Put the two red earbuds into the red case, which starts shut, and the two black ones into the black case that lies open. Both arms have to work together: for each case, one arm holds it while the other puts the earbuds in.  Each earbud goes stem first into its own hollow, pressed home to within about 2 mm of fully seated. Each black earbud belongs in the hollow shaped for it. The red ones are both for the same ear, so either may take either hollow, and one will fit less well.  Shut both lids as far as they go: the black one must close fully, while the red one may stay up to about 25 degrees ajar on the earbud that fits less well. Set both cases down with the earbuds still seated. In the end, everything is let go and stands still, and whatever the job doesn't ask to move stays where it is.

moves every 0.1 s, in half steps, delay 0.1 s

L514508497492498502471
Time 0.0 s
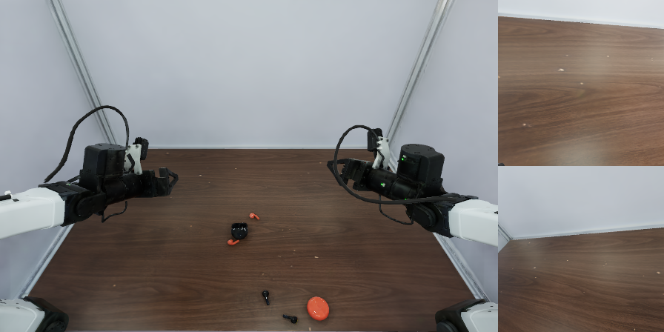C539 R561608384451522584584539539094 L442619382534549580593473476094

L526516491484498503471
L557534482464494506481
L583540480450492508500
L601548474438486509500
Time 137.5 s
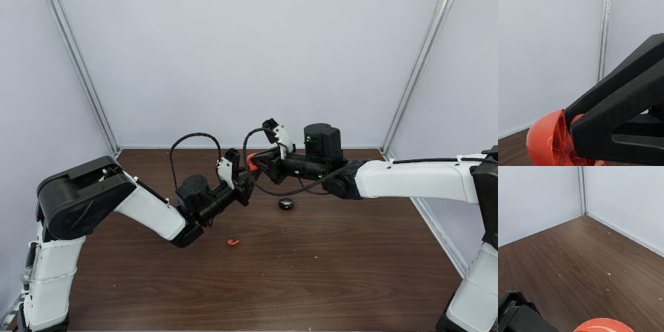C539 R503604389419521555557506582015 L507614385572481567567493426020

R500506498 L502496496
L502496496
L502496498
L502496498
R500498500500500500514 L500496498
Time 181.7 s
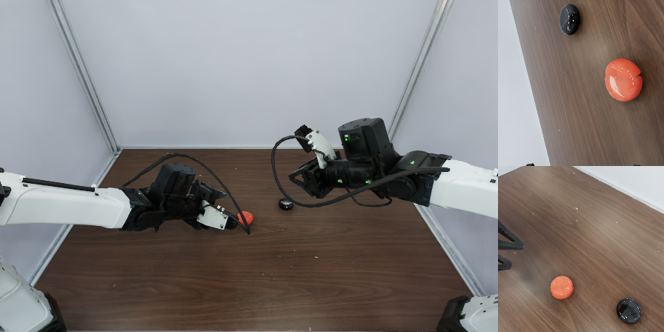C539 R529602370440549563572498570037 L477634373559557557470581450059

L492494490
L498492496
L504484500
L506480504504502496500
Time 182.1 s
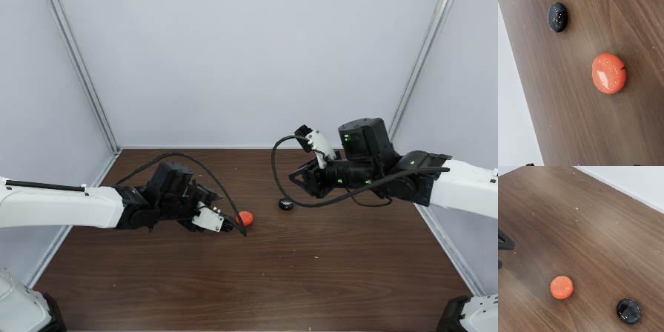C539 R529602370440549563572498570037 L475635370557562554467578446059

L506478504506502494500
L506478506506500494500
L508480504504502496500
L508484504
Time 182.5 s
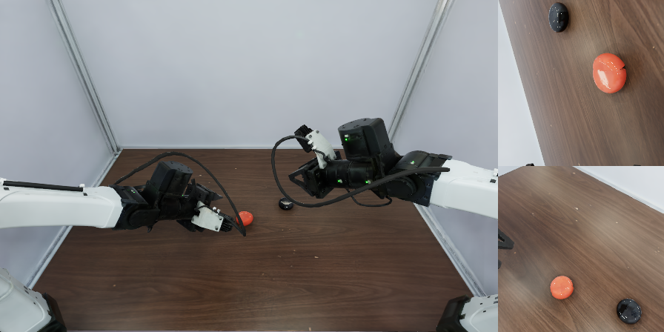C539 R529602370440549563572498570037 L475634370557561555467578447059

L506490504
L506494502
hold
hold
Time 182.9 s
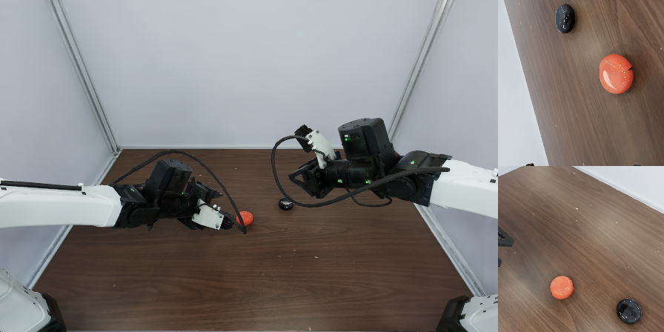C539 R529602370440549563572498570037 L475632371558560555468579448059

hold
hold
hold
hold
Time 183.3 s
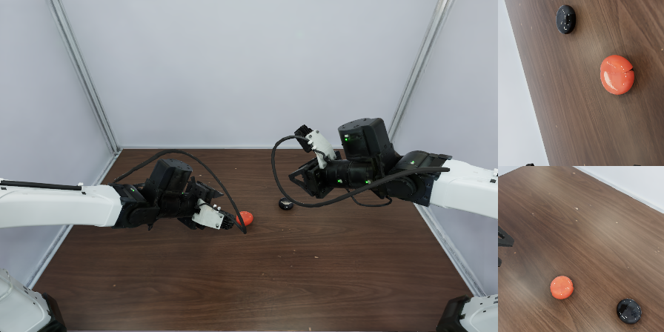C539 R529602370440549563572498570037 L476632371558560555468579448059

hold
hold
hold
hold
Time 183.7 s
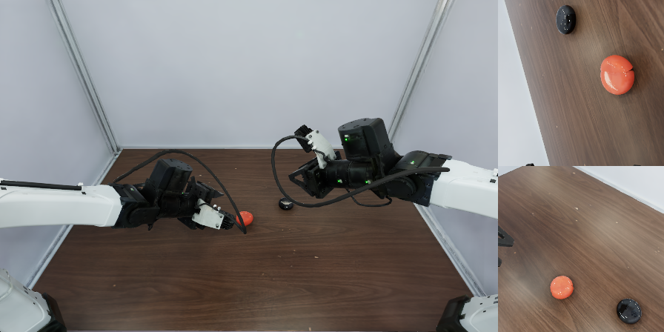C539 R529602370440549563572498570037 L476632371558560555468579448059

hold
hold
hold
hold
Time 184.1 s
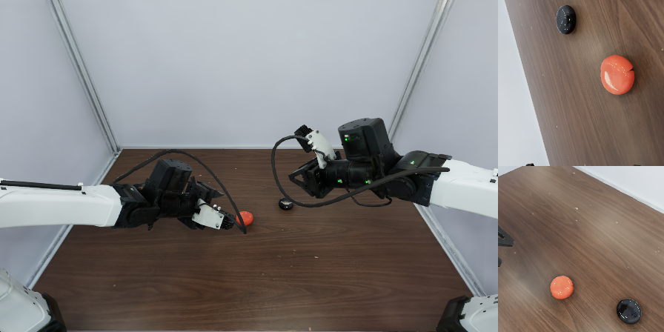C539 R529602370440549563572498570038 L476632371559560555468579448059

done
